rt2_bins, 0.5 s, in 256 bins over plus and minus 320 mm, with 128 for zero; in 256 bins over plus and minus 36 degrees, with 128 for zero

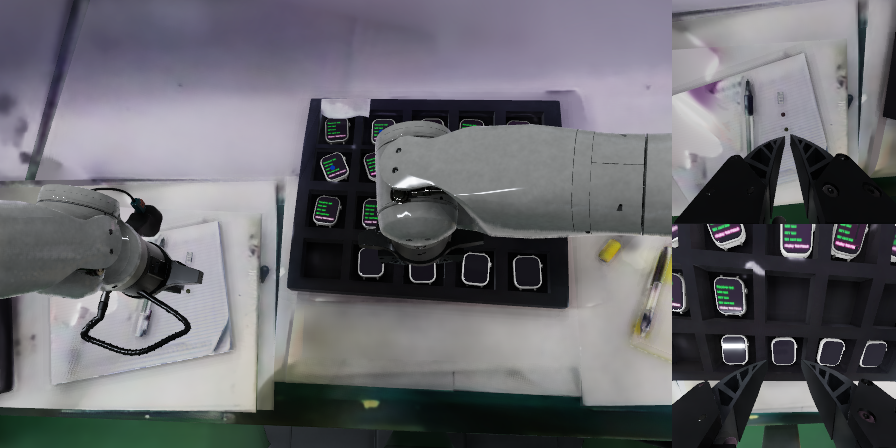R 291 -7 61, -9 -3 -100, 2 -100 3, 43. L 261 342 58, 0 0 -100, -9 -100 0, 16. Camera 137 -2 846, 26 14 -96, 3 -99 -14

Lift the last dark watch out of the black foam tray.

0 129 133 128 128 126 128 135 128 128 128 128 128 128 207
